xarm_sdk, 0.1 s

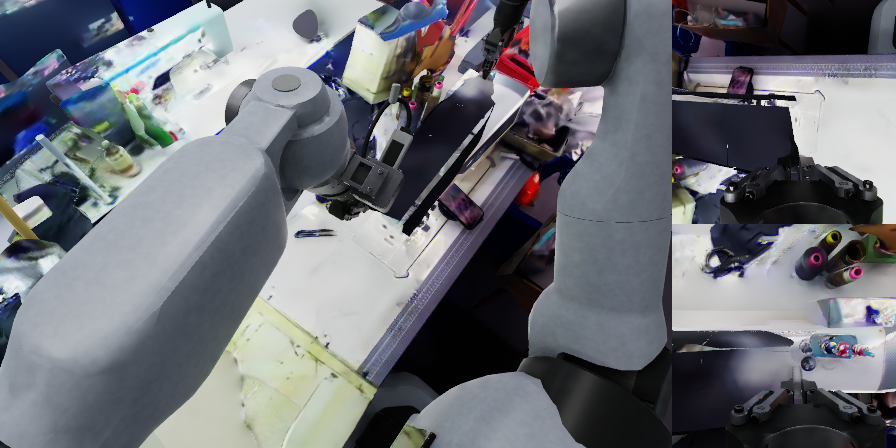R 366 -694 363, -4 -11 -99, 2 -99 11, 9. L 356 -248 370, -5 -42 -90, -11 90 -42, 10. Camera 204 14 852, 31 -36 -88, -76 -65 0
right.set_servo_cartesian([366.4, -694.2, 363.5, 173.7, 2.7, 0.7])
right.set_gripper_position(89)
left.set_servo_cartesian([355.6, -248.5, 370.4, -155.2, -5.1, -175.2])
left.set_gripper_position(90)

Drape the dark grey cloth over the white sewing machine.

right.set_servo_cartesian([342.5, -705.7, 335.7, 174.3, 3.1, -0.3])
right.set_gripper_position(0)
left.set_servo_cartesian([338.8, -260.5, 351.4, -155.6, -5.1, -176.0])
left.set_gripper_position(0)
